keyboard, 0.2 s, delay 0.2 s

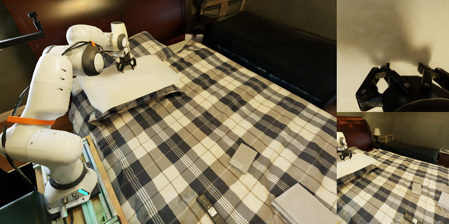R -292 737 1035, 0 100 -1, 83 0 55, 74. Camera 997, 0 75 66, 100 0 0

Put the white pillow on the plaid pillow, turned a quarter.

> r37 s1
